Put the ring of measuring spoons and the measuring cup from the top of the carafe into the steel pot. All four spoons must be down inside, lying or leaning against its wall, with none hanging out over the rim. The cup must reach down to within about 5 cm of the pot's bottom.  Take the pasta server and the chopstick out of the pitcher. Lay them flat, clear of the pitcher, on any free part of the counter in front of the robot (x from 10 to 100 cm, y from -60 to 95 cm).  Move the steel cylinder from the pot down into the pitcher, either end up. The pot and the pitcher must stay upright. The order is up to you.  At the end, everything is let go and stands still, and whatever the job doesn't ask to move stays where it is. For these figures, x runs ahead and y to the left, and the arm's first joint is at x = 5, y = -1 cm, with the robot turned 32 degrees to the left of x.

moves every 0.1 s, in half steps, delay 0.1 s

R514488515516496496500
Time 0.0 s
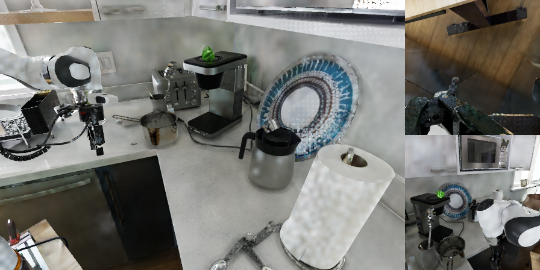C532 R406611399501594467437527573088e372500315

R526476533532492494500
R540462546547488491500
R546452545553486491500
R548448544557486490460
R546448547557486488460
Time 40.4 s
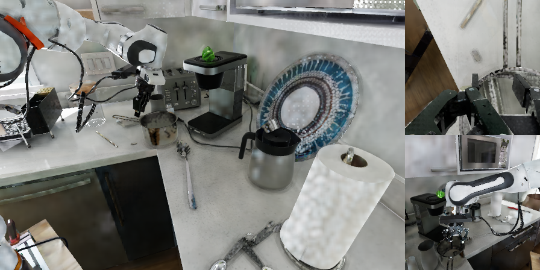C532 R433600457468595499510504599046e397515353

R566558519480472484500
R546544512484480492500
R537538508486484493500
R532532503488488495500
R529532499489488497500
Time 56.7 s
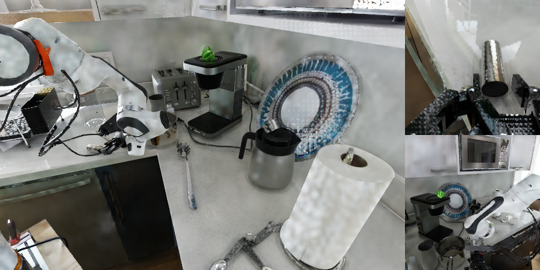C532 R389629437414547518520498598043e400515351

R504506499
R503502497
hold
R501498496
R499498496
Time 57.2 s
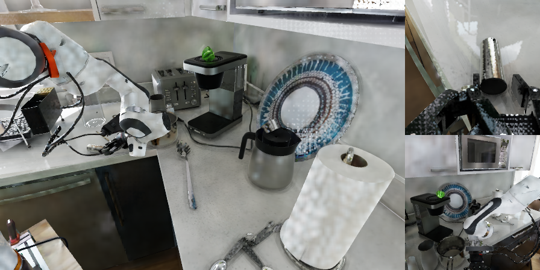C532 R390630437413546518521500598043e401516353

R497498497
R497498497
R499498496
hold
hold
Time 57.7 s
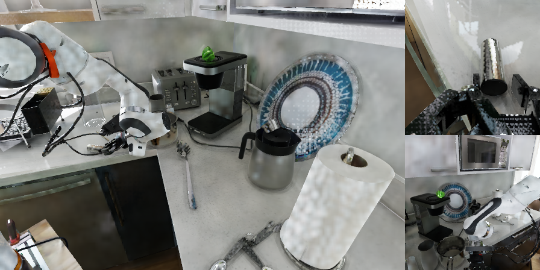C532 R389630437413547517520501598043e401516353

hold
hold
hold
R500498498502500500460
R500500498500500500460
R500500498500500500460
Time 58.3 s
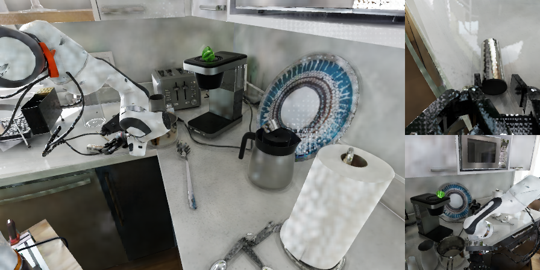C532 R390630437413547517520500598032e401516352

R500502498500500500469
R500502498500502500469
R500502498500502500469
hold
hold
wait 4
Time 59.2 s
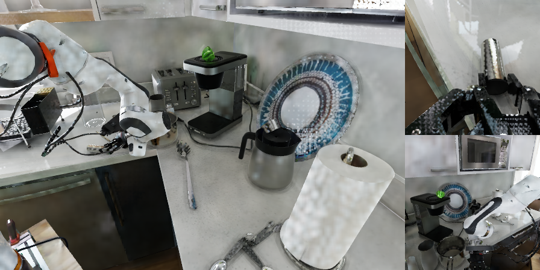C532 R390630437413547517520501598032e401515352

R499466502
R499430502
R508394515504496491490
R517368521506490484490
R531370536508482473490
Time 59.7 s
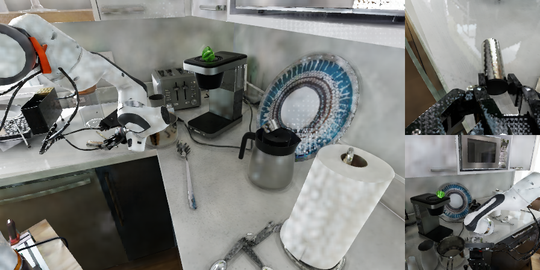C532 R391621438415550518520498598032e399512348

R545382549510476465490
R552400562511472460490
R553414567511470458490
R555422573510470456490
R555424575510470456490
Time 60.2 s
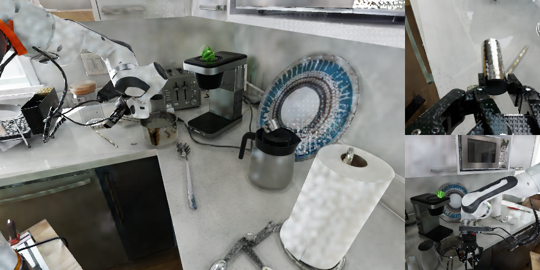C532 R400601447429569513504487599032e395508342

R556424577510470454490
R558426581510470454490
R559434583508470457490
R559444584508470457490
R559458584506470457490
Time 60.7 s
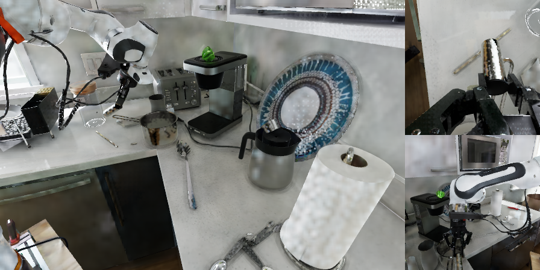C532 R411585459451587511484479596032e394509344

R559468584506470455490
R560472586508468455490
R560472588508468455490
R563472590510466454490
R564472594512466454490
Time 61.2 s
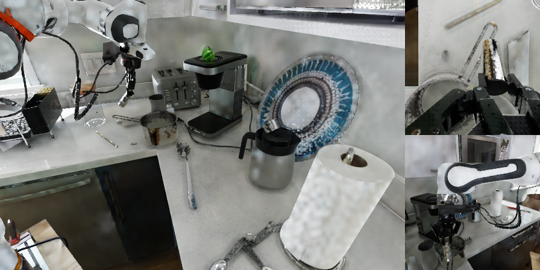C532 R422577470476597510464481591032e394513351

R564472596511466452490
R565472598513466452490
R563474598513466452490
R559480593512468454490
R545488576508474463490
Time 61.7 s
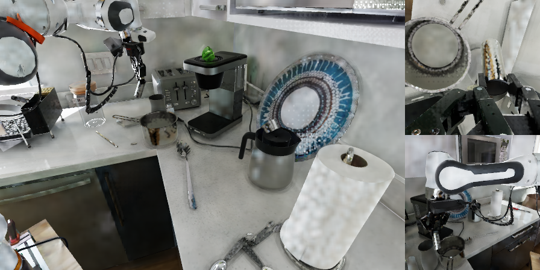C532 R433570483502598517444487582032e394517357

R539500569507478468490
R536508563505480470490
R534512558503480470490
R529514553504482472490
R523512546503484477490
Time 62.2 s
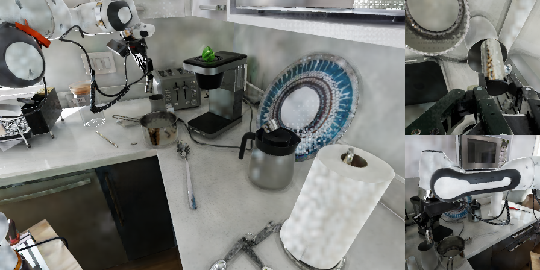C532 R439569490516596523436493576032e393520361

R518512541502486481490
R517514535500486484490
R516516533500486484490
R516518533500486484490
R514518534500488484490
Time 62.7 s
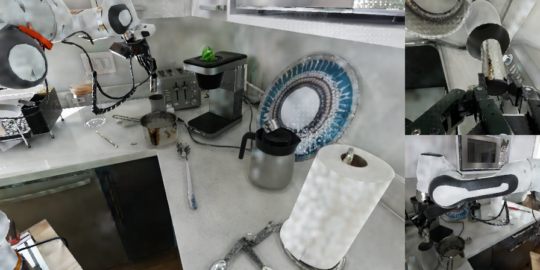C532 R442569494522594526432495573032e393521362

R508518527499488486490
R505516521497490488490
R502514518498492490490
R502514516496492491490
R502514516496492493490
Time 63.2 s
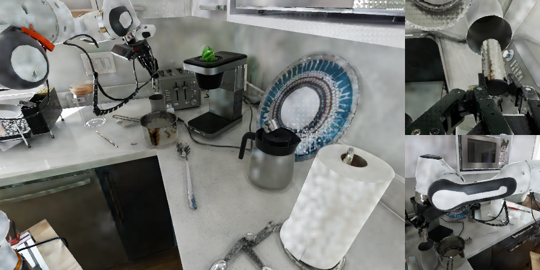C532 R444570495524593527431497572032e393522363

R500514516496492493490
R500512516499494494490
R501506514499496496490
R502500510
R503496505
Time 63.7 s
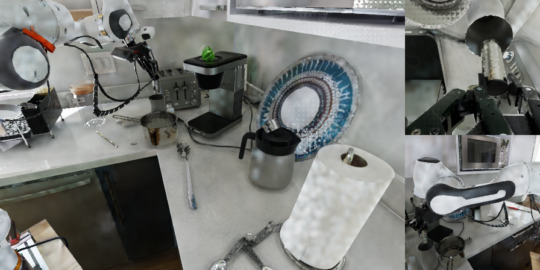C532 R443572497526593527428500570032e392522364

R504494501
R501496498
hold
R499502496
R499502496
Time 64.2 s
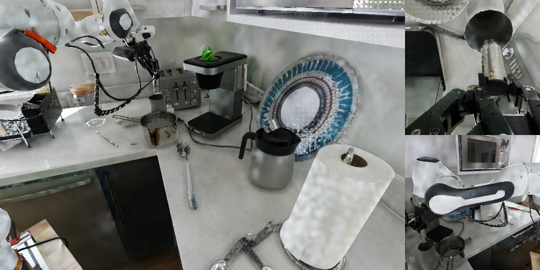C532 R444572498526593527428500570032e393523365

R499502494
R499502494
R499502496
R497502497
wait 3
R498524499
R498550499
R498574499
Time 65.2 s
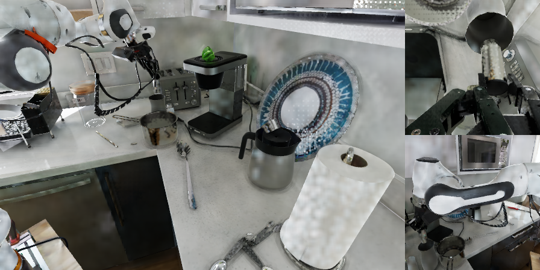C532 R444573497526593526428501570032e393523365

R499588502
R497592503
R496590501
R496562499
R495554497505502497490
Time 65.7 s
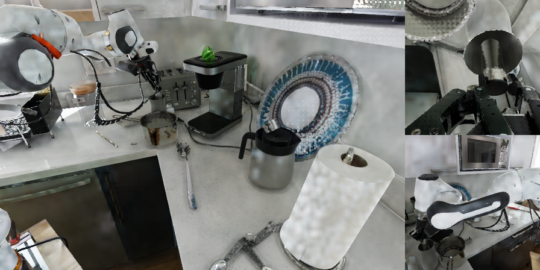C532 R444589498525594524428501569032e393524366

R497548497505502497490
R495546497506502499490
R496538499
R496534499
R496528499506502499490
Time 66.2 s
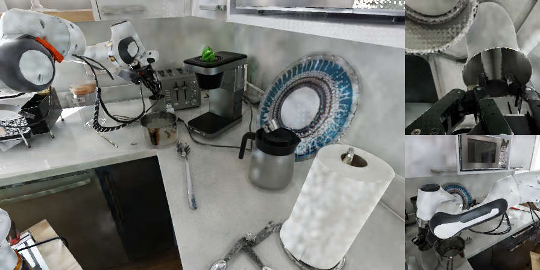C532 R444596497525594524428501570032e393525367

R496526499506502499490
R498526500
R498522500
R498522500
R498522500505500497490
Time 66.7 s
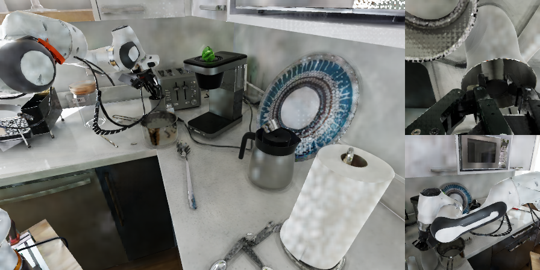C532 R443600497525594524428501570032e393525367

R498520500505500497490
R498516500
R496512501
R496508501
R496504501
